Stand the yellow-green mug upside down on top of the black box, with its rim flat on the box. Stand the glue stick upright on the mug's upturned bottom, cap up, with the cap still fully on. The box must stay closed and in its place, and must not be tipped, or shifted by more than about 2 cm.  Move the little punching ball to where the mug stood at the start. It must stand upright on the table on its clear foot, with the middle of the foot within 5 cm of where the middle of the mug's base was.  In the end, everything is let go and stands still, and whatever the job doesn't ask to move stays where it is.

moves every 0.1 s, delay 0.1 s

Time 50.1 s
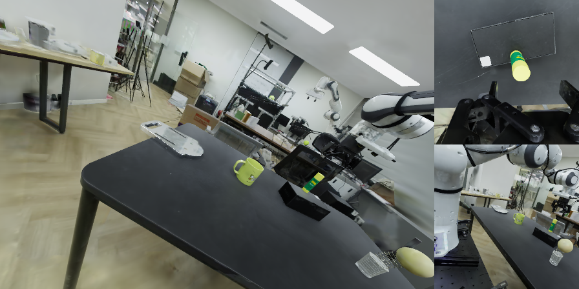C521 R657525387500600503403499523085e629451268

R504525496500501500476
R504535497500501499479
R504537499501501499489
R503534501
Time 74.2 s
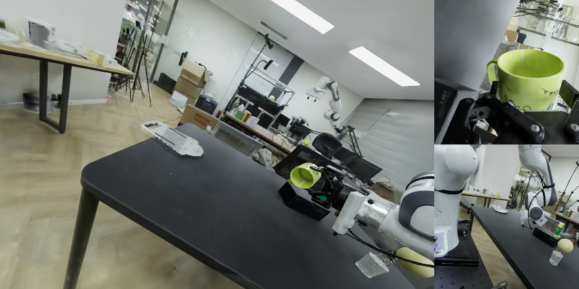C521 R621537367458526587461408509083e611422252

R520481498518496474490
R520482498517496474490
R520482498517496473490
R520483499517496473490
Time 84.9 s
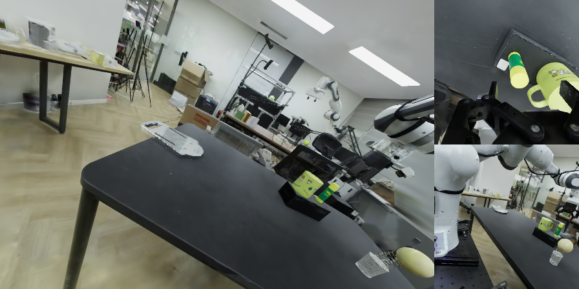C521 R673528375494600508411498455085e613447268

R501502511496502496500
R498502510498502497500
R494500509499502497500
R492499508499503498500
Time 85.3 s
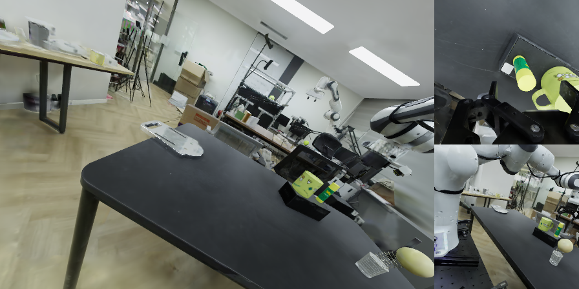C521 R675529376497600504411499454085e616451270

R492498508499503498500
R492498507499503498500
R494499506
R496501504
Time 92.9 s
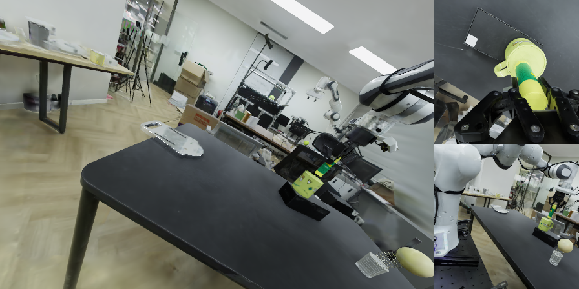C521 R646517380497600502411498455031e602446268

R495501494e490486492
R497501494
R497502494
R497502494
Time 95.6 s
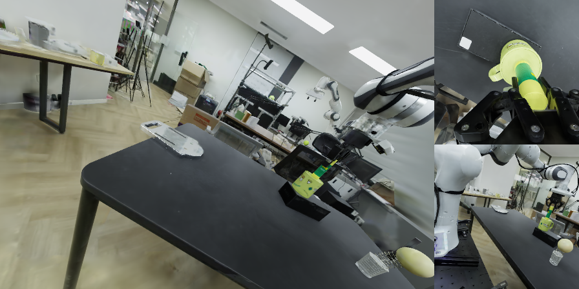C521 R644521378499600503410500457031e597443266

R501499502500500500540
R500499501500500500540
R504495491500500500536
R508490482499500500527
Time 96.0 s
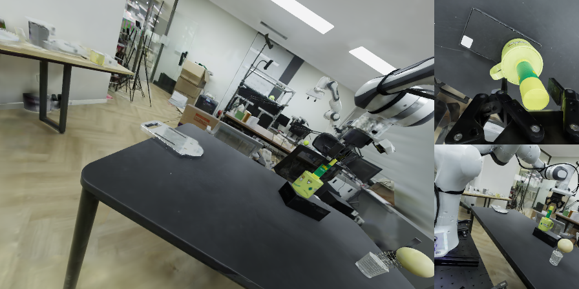C521 R644520379499600503410500457062e598442266

R514484470499500500518
R518479459500500501509
R512482462
R513486459
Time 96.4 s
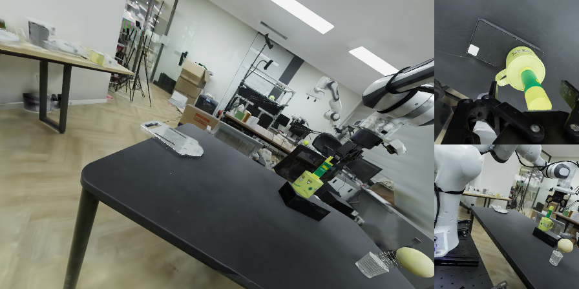C521 R649516374500600503409501458085e597439264

R516491457
R523497455499497501500
R527501453
R529503454
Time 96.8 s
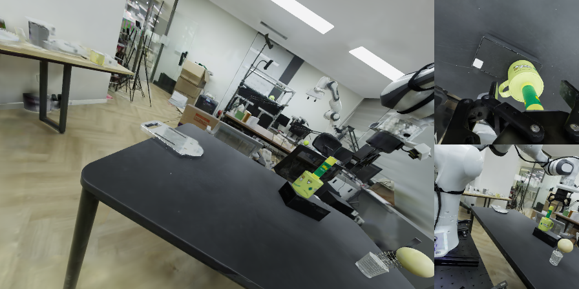C521 R656513364499600502409500459085e596432259

R530504456
R529504456
R528504457501498500500
R528504457
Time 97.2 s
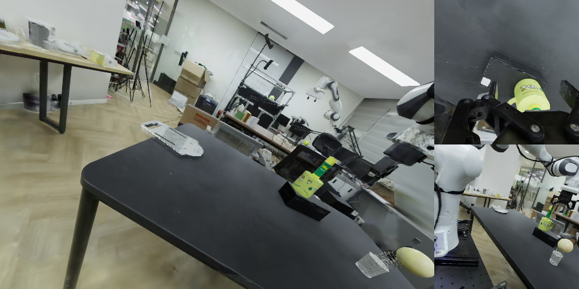C521 R665515355499600501409500458085e597429257

R528503458500497500500
R528503458
R529503459
R530504459
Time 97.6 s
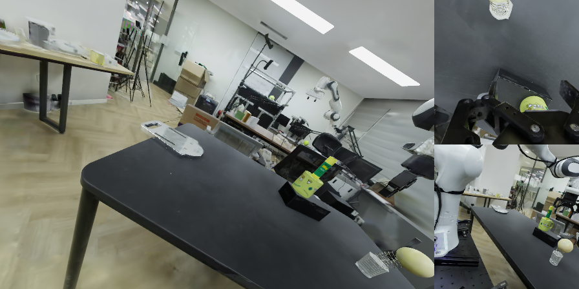C521 R675516344500600500409500458085e598426255

R531504459
R531505460
R531506460
R530509461501498501500
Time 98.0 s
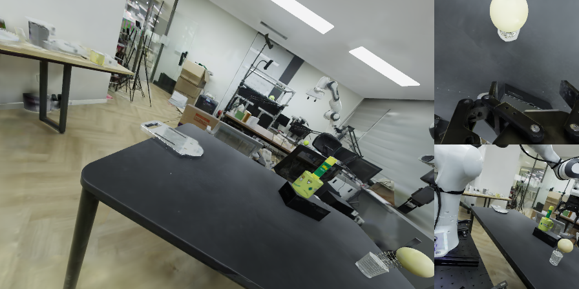C521 R686519333500600499409500458085e601424254

R529510462
R520506472
R517507476
R514507479503498500500
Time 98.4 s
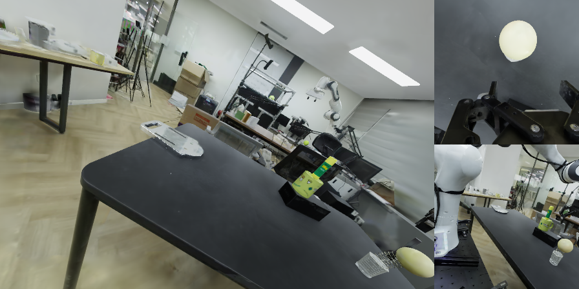C521 R695523323500600498409499458085e604423253

R513507480503498500500
R511507483503498501500
R509506486503498501500
R508505489503499501500
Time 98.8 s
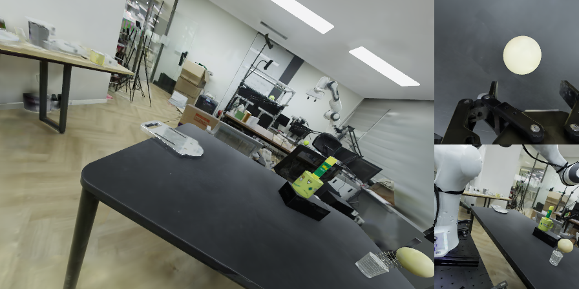C521 R699526318501600497409500458085e605423253

R506505491504499501500
R506505492504499501500e507494494
R505506492504498501500
R505505492504498502500
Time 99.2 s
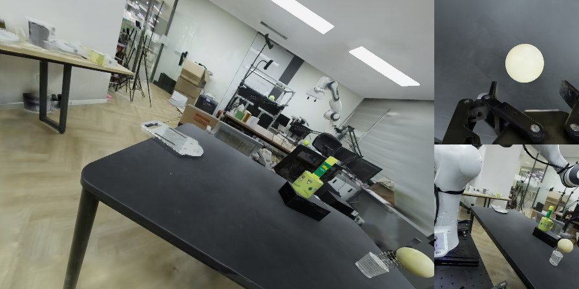C521 R701528316501600496409500458085e606423254

R504504492504498502500
R503501494504499502500
R501499496504499501500
R500498498504499501500
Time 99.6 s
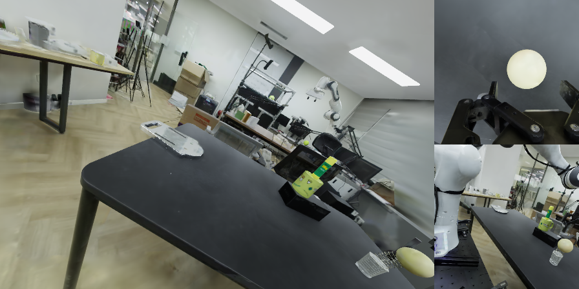C521 R703529314501600496409499458085e608424254

R499498499504499501500
R499498498504499501500
R499498498504499501500
R498498498504499502500
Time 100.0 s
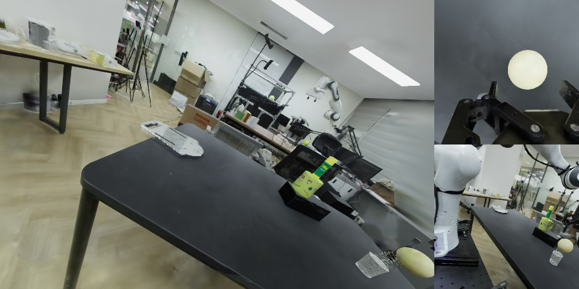C521 R703529314502600497410500457085e608423254

R497498499503499502500
R497498500
R499499501
hold
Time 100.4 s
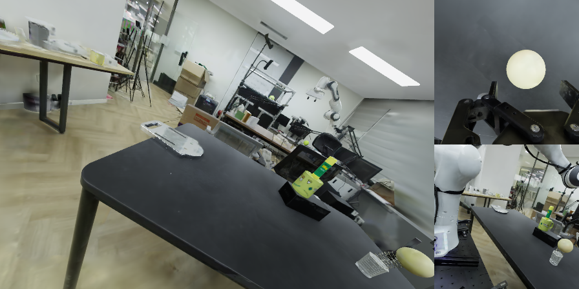C521 R702529314500600500410500456085e608422252

hold
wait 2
R498513498
R495525495
R496534495
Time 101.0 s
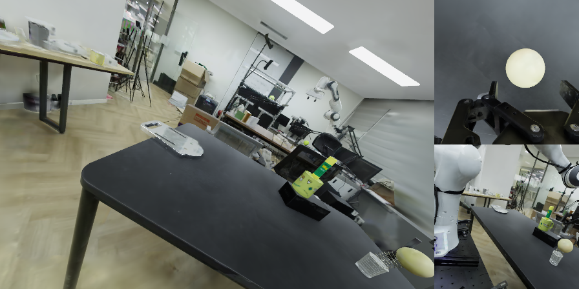C521 R702530314499600501410499456085e608422252

R499536496
R503533497
R506523498
R507519498
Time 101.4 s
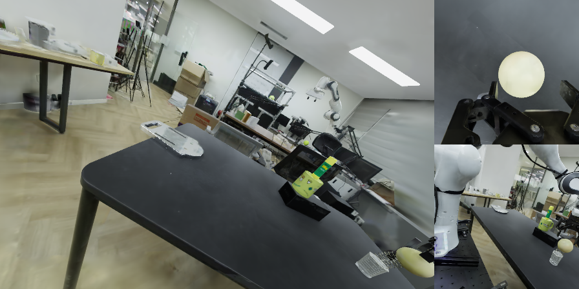C521 R699539313499600501410499456085e608424254

R507516499
R507515500
R507515499
R507513499
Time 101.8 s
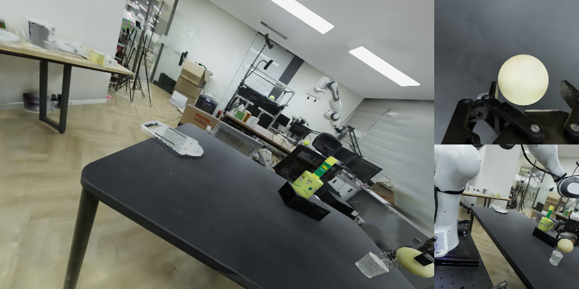C521 R699543313499600501410499456085e608426256

R507513499
R506513499
R506514500
R506512499
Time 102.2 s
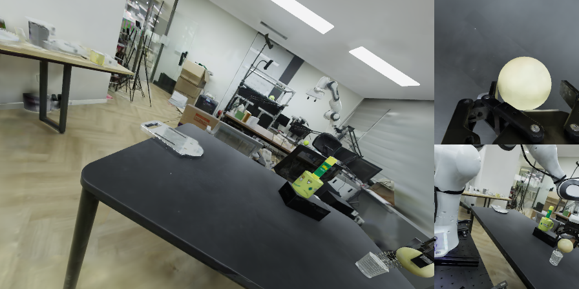C521 R699545313499600501410499456085e608427256

R507509499
R507507499
R507505500
R506505500
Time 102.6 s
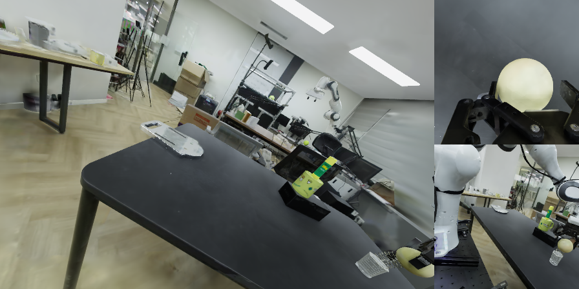C521 R699547313499600500410499456085e609428257

R506505500
R506504500
R505503501
R504501502
R502500502
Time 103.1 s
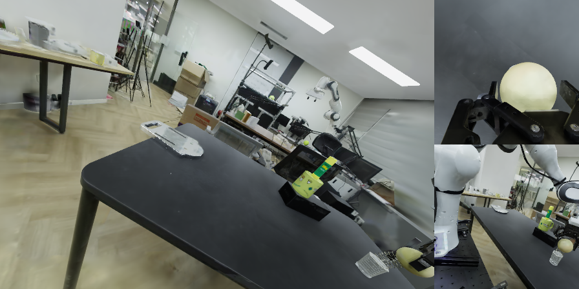C521 R701548312500600500410500456085e609428258

hold
hold
hold
R498499500
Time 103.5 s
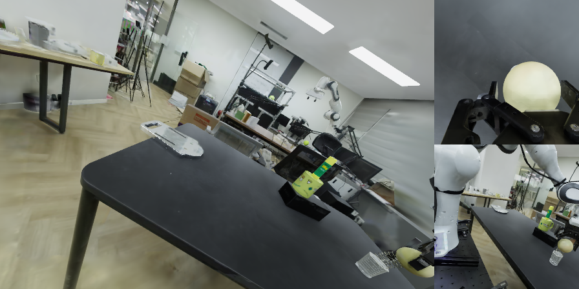C521 R701548313501600500410500456085e609429258

R498499499
R498499499
R498499499
R498499499
R498499499
R498499499500501501460
R498498499500501501460
R498498499500501501460
R499497500500501500460
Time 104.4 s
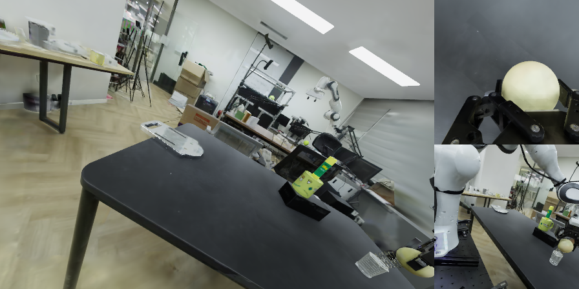C521 R701548313500600500410500456069e609429258

R496486501500500500460
R494473502500500500460
R481467506500500500460
R469464510
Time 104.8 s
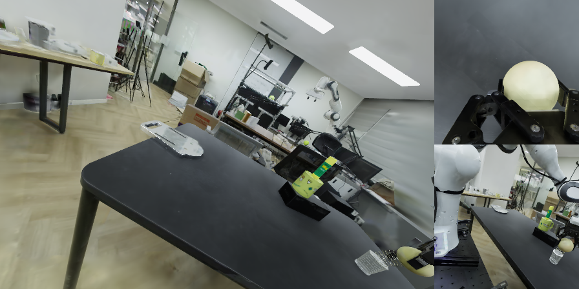C521 R701546313500600500410500456066e608428258

R471472507
R465480506
R462487503
R458490504
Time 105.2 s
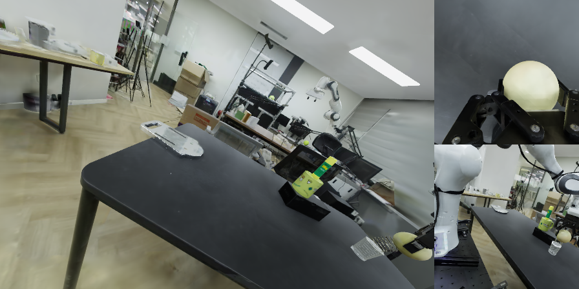C521 R692538319499600502410500456066e603425254

R456491505
R455492507
R456492507
R458493507
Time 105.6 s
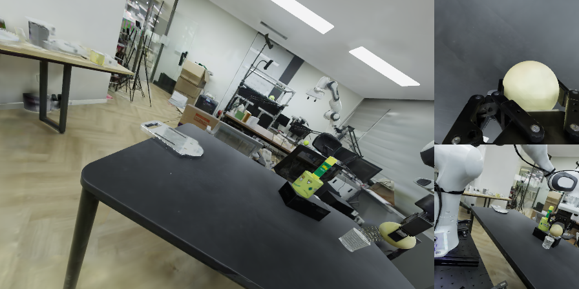C521 R679538323498600501410499455066e597423252

R459493507
R460493508
R460493509500501497490
R461492510500501497490
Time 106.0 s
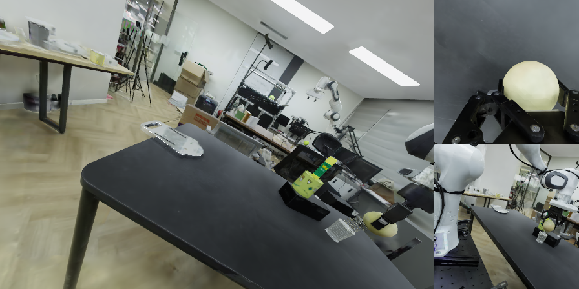C521 R665537328497600500410498455066e591422250

R461492510500501497490
R462493511500501497490
R463493512500501497490
R464493513500501497490
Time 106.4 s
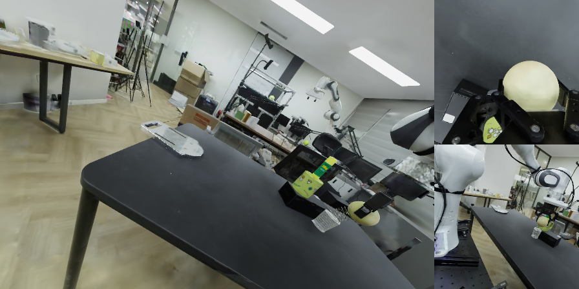C521 R652537332497600500410497456066e586422247

R463493515500501497490
R463493518500501497490
R462494520500501497490
R462495521499501496490
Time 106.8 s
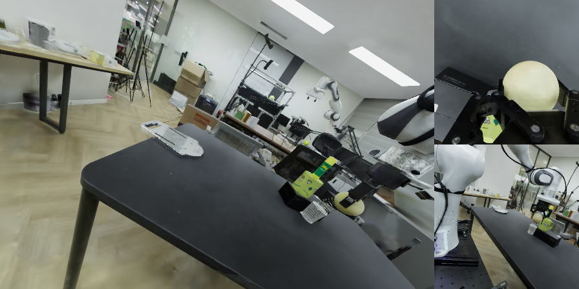C521 R641537336497600500410497456066e582422246

R463496521499501496490
R464497521499501496490e489506501
R465498521498501496490
R466499522498501495490
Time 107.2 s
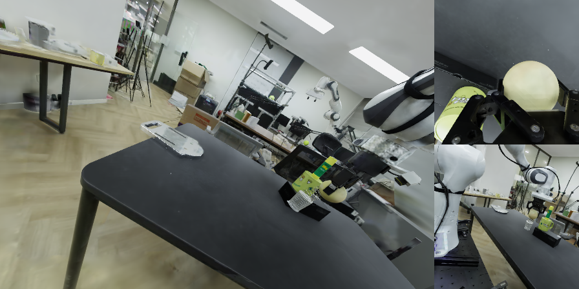C521 R626536344496600502410497456066e579422245

R467500522498500495490
R467501523498500495490
R467502524498500495490
R468502525498501495490
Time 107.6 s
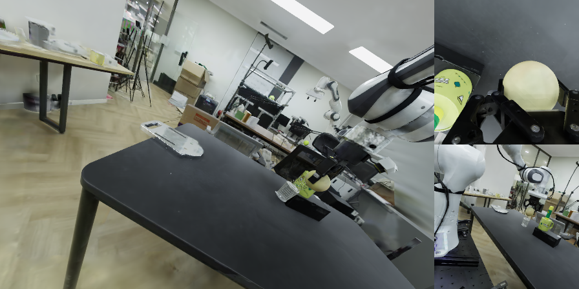C521 R614535350495600502410497456066e576425245

R468502526498501495490
R468503528498501495490
R467504529498501495490
R468505530498501495490
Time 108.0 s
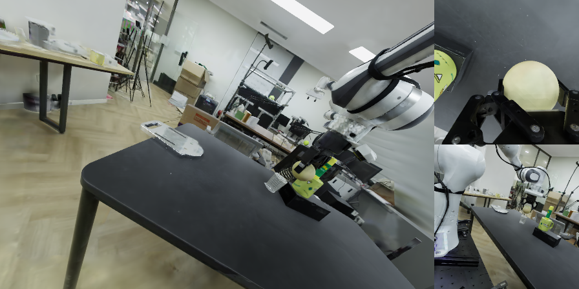C521 R602535357496600501410497456066e573429248

R469506532498501495490
R470508533498501495490
R470509533499501496490
R471513532499501496490
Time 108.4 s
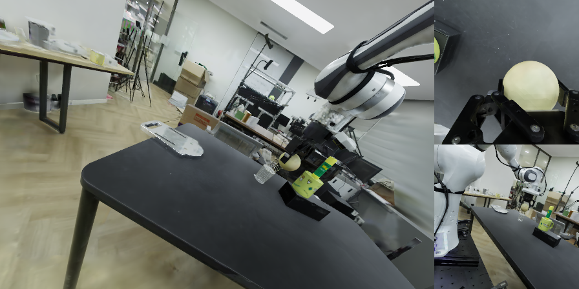C521 R591535365497600501410497456066e571435251

R474516529499501496490
R480516524499501496490
R485519519499501497490
R489520515499501497490
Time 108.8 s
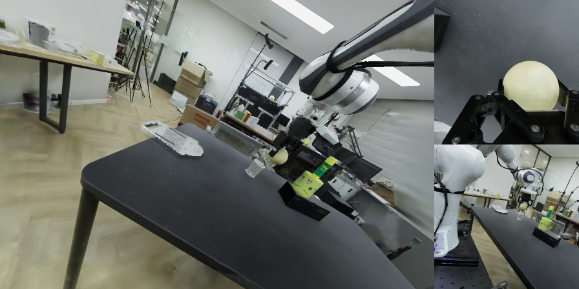C521 R583538372498600501410498456066e571441255

R491520512
R494517509
R495516507
R496515505
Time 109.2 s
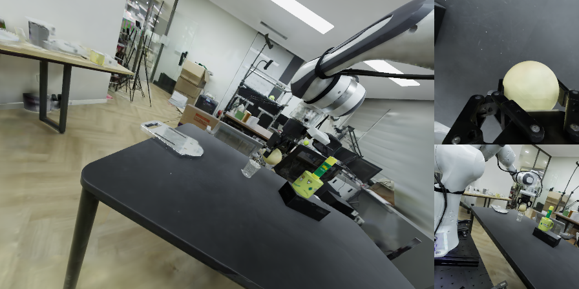C521 R581541375499600501410499455066e571446258

R496515504
R497514503
R497515503
R498515503
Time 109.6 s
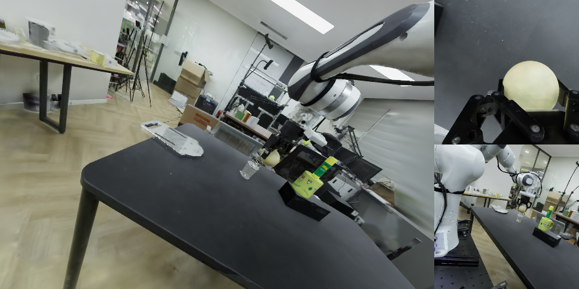C521 R581544375499600500410499455066e571447259

R498513503
R498511504
R498509504
R497508505
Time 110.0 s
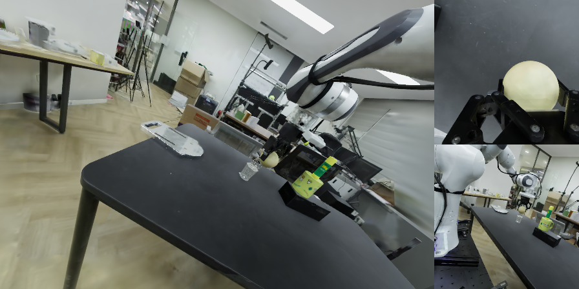C521 R581546374499600499410499456066e571448259

R497507504
R498507504
R498507504
R500505504
